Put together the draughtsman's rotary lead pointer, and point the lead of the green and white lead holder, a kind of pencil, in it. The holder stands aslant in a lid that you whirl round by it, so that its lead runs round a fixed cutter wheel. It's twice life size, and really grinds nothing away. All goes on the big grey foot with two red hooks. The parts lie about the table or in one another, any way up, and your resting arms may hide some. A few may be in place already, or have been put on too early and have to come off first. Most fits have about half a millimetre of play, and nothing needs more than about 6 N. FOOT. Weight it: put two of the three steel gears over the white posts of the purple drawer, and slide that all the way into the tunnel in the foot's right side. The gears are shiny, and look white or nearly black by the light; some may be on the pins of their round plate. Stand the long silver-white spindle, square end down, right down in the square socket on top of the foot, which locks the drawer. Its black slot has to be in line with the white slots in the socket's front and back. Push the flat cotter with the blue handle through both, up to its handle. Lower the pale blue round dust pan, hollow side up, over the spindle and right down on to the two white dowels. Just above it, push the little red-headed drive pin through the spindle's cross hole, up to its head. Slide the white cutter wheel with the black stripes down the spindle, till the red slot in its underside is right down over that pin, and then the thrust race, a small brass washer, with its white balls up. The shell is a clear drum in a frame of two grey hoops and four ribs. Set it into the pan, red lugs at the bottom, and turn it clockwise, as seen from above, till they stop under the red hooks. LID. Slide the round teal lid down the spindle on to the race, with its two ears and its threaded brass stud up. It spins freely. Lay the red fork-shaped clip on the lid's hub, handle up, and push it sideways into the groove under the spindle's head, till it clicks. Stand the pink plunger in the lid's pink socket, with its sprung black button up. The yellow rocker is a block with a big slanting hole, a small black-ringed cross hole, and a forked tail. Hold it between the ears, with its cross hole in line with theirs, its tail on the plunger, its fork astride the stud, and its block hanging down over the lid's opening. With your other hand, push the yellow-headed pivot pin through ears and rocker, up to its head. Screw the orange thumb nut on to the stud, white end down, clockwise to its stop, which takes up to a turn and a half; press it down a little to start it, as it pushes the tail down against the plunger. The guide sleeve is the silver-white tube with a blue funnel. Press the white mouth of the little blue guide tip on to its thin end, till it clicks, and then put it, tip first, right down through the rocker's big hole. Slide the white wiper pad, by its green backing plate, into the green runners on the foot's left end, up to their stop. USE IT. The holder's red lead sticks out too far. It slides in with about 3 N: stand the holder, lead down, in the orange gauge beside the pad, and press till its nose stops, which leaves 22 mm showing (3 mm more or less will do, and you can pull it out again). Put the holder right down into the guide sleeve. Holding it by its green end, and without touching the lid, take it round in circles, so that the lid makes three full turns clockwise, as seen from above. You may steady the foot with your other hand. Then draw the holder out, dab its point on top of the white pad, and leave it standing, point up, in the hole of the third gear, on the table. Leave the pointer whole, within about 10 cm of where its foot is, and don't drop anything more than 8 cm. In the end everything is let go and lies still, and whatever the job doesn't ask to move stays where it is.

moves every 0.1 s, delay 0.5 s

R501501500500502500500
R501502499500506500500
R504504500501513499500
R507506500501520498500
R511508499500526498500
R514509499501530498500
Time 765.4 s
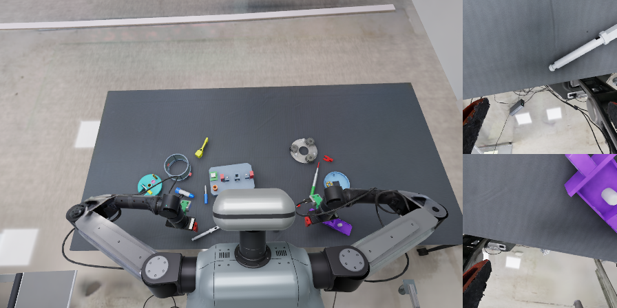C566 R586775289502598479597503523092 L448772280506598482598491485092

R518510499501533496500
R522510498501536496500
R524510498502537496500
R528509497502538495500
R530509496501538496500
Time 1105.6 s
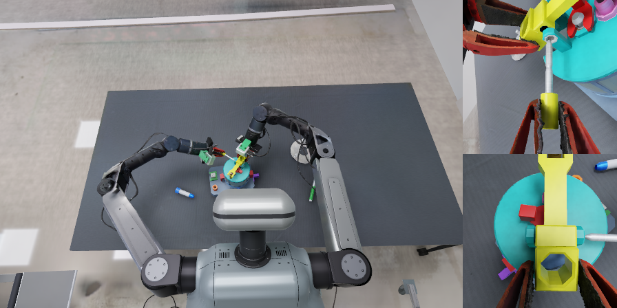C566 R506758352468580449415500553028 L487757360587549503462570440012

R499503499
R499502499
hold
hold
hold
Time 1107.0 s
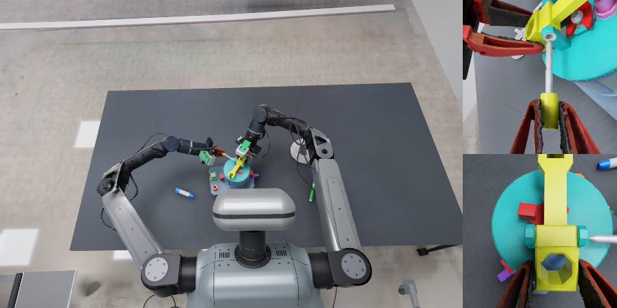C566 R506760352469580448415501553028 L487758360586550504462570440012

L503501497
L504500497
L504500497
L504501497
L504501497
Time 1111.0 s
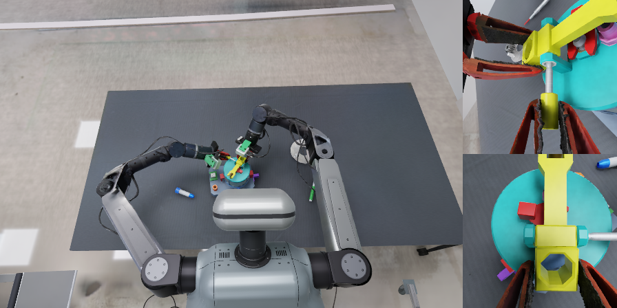C566 R506760352469580449415501553028 L492757357586551507462571440012

L511501492
L512501491
L512501491
L513501491
L511501492
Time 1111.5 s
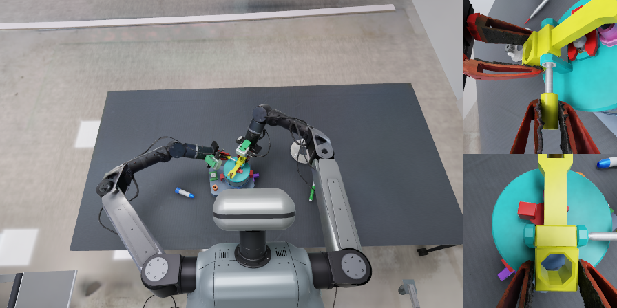C566 R506760352469580448415501553028 L493757357585552507462571440012

L510501493
L509501493
L510500493
L510501492
L511501492
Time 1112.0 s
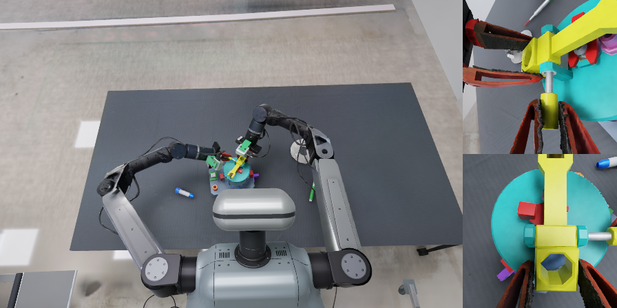C566 R506760352468580449415501553028 L494757356585551507462571440012

L510501493
L510500493
L510501492
L511501492
L510501492
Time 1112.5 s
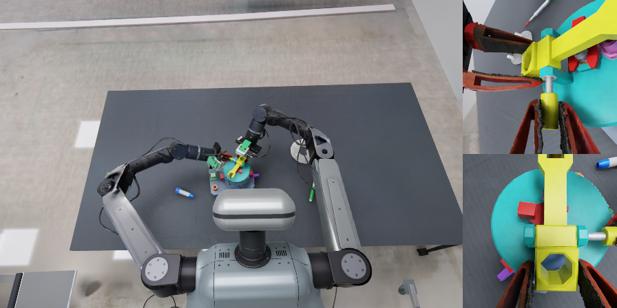C566 R506760352468580448415501553028 L495757355585552507462571440012

L510501492
L510501493
L510500493
L510501492
L509501493
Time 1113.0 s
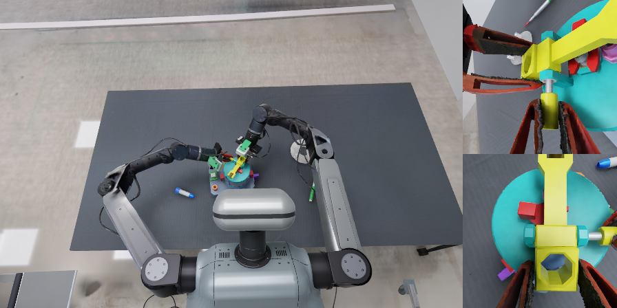C566 R506760352469580448415501553028 L496757355585552507462571440012

L500500500500500500490
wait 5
R500499500
R500498500 L501499500
R500497500
R500496501
R500497501 L501499499
R500497500 L502499499
R500497500 L503499498
R501497501 L503499498
R501498501 L503499498
L503499498
L504499497
L504499497
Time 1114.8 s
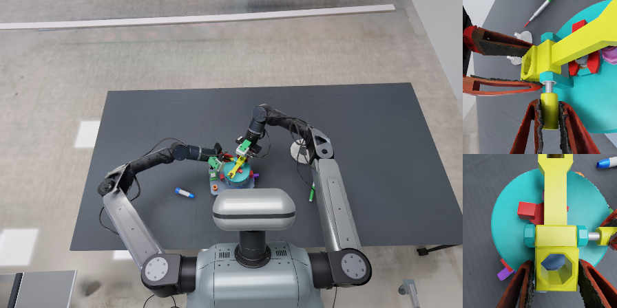C566 R506760352469580449415500553028 L496758354585552507462570440012

L504500497
L503500498
L502500498
L501500499
L502500498
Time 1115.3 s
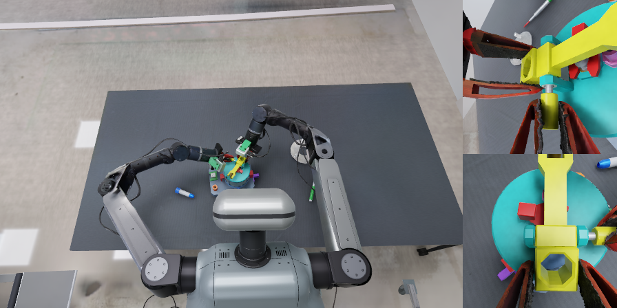C566 R506760352469580448415501553028 L497757354585552507462570440012

L503500498
L503500497
L504500497
L504500496
L504500497
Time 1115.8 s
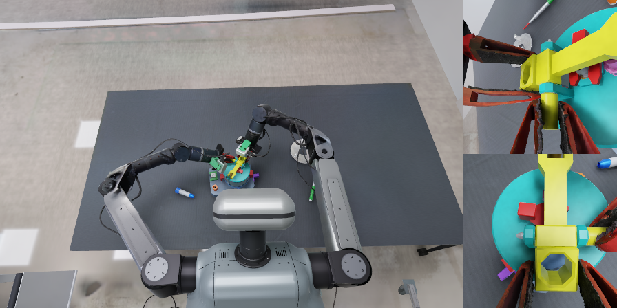C566 R506760352469580448415501553028 L498758353585552507462570440012

L504500497
L504500496
L504500497
L504500497
L503500497
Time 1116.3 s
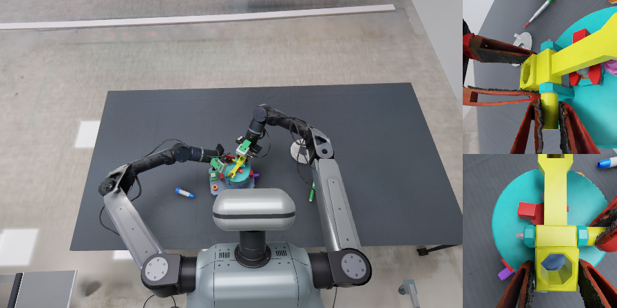C566 R506760352469580448415501553028 L498758353585552508462571440012

L503500497
L503500497
L503500497
R501500500 L503500497
R501500500500501500514 L503500497
R500500499500501500508 L503500497
R500500499500500500505 L503500497
R503502499 L503500497
R502502499 L503500497
R502502499 L503500497
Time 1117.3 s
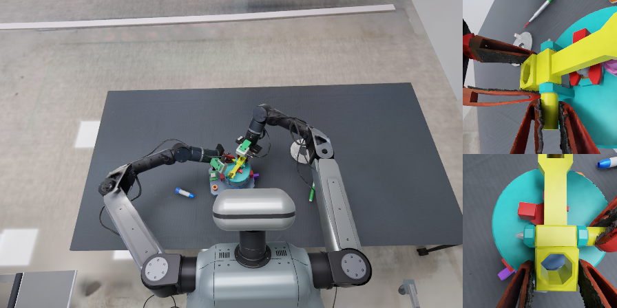C566 R506760352469580449415501553028 L498758353585552508462571440012

R504491504 L503500497
R507480508 L503500497
R506464512501500500504 L503500497
R506454512 L503500497
R510455499 L503500497
R516461485 L503500497
R515477489 L503500497
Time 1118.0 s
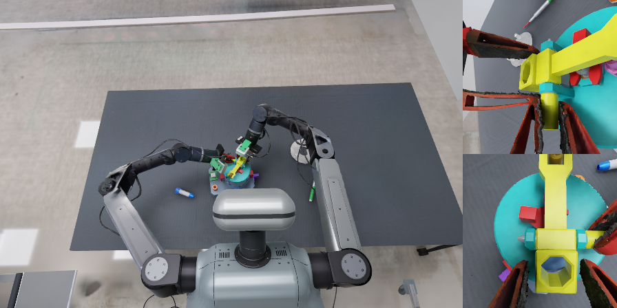C566 R506758352469579448415501553035 L498758353585552508462571441012

R511491501 L503500497
R503499503 L503500497
L503500497
L503500497
L503500497
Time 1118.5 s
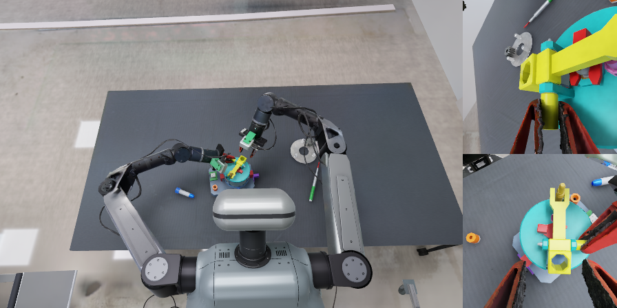C566 R510741351469580448415501552039 L498758353585552508462571441012

L503500497
L503500497
R502504499 L503500497
R507513495502496499500 L503500497
R515527490505491497500 L503500497
R523539485506487495500 L503500497
R529548480507484495500 L503500497
R533553475509481495500 L503500497
R536556472510478496500 L503500497
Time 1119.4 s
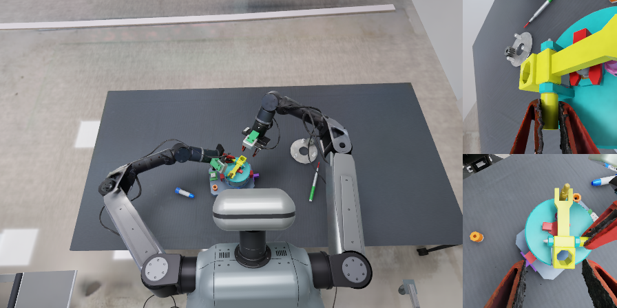C566 R512738351468580449415500553039 L498758353585552508462571441012

R537555469510476497500 L503500497
R536553467511475499500 L503500497
R532548465511475500500 L503500497
R528542464511476502500 L503500497
R523534464511477504500 L503500497
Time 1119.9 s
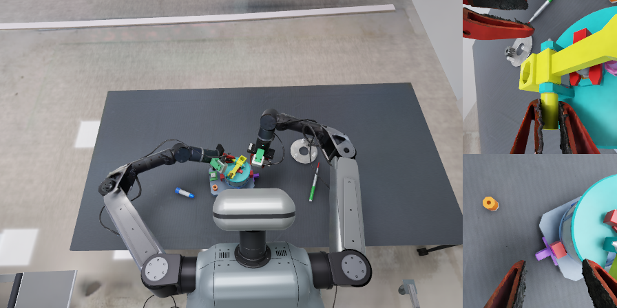C566 R524759343488590458403500526039 L498758353585552508462571441012

R519527465510478505500 L503500497
R515520467509481505500 L503500497
R511515470508484505500 L503500497
R508510474507487505500 L503500497
R506506479505491504500 L503500497
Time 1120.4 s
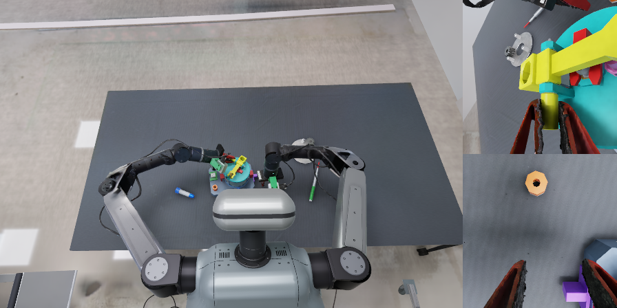C566 R538782330502598479402498480039 L498758353585552508462571441012

R505503487502495502500 L503500497
R503502494 L503500497
R502501499 L503500497
L503500497
L503500497
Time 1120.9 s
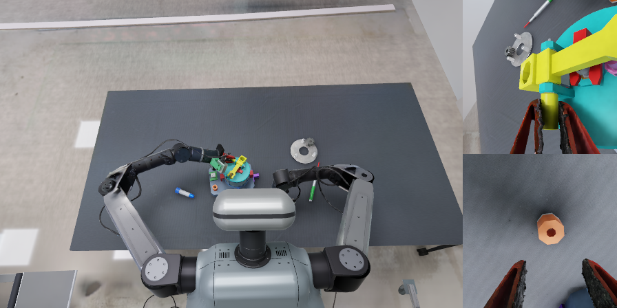C566 R542789317496600496413494451039 L498758353585552508462571441012

L503500497
L503500497
L503500497
L503500497
L503500497
L499500498499495499490
L496500498499490500490
L496500498500493500490
L496500497500493499490
L495501498499490499490
L494501497500489500490
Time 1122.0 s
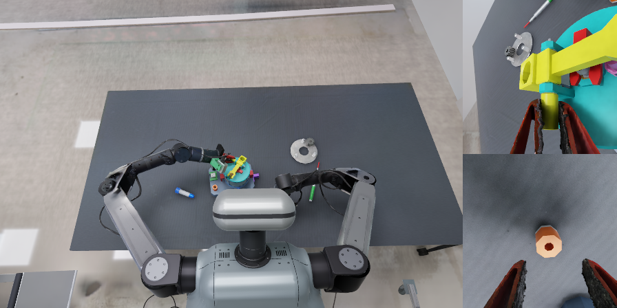C566 R543790314495600496415494448039 L498758353585552509463571440012

L495501497500488501490
L495501496501488500490
L495501496501489500490
L495501496500489500490
L496501497500489500490
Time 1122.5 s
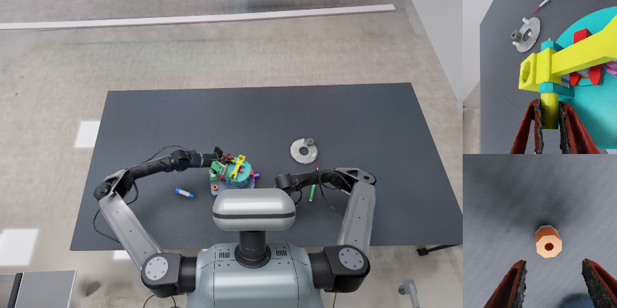C566 R543790314495600496415494448039 L497758353583552521473570434012

L497501498500493500490
L498501497500494500490
L498501497500492500490
L499501497500493500490
L500501497500494500490
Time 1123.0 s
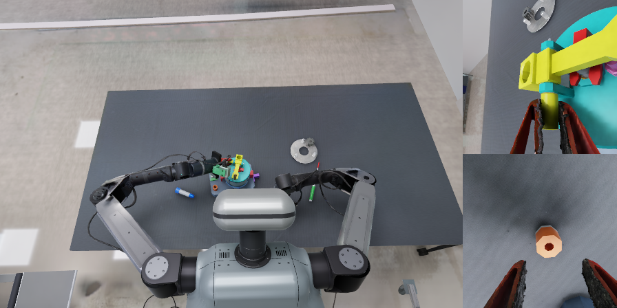C566 R543790314495600496415494448039 L495758351575552541489570430012

L501501496500494500490
L501501496500494500490
L501501497499496500490
L501501497499495499490
L501501496499494499490
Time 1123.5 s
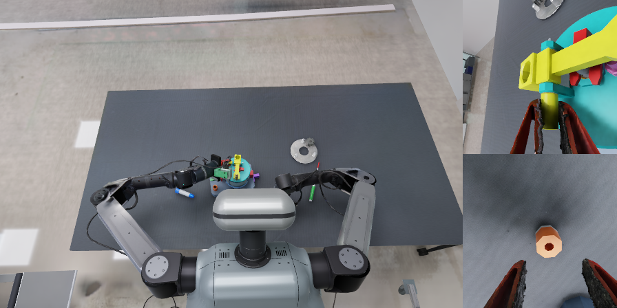C566 R543790314495600496415494448039 L494758350569552551499571429012

L501501496500494500490
L502501497499495500490
L502501497499495499490
L501501496500495499490
L502501496500494499490
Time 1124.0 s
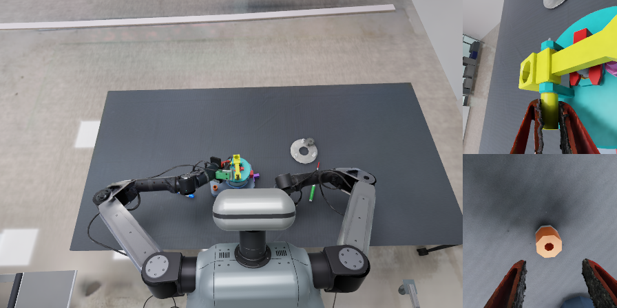C566 R543790314495600496415494448039 L493758350563552557506571429012

L502501497499495499490
L503501498
L503501498
L502501498
L503501499
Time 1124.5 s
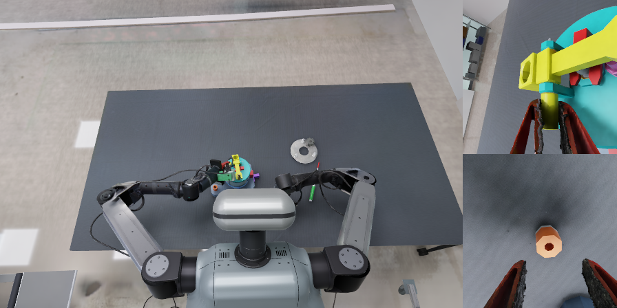C566 R543790314495600496415494448039 L492758349555552565514571431012

L503501499
L503501498
L503501499
L503501499
L501501499
L500500499
L501500499499501500514
L501500499499501500509
L500500500500501499505
L494500504
L494501504
L494501504
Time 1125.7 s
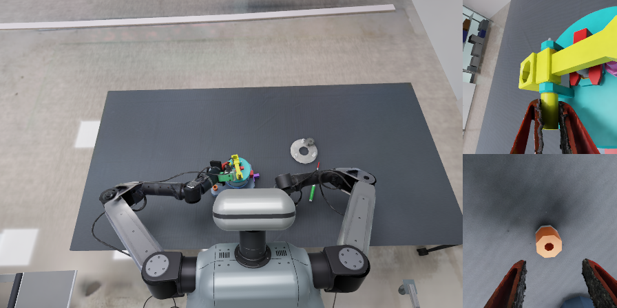C566 R543790314495600496415494448039 L492758348553552567517571432012

L487491495
L481481486
L471467486500499501521
L463458493501498501522
L455454498502498501512
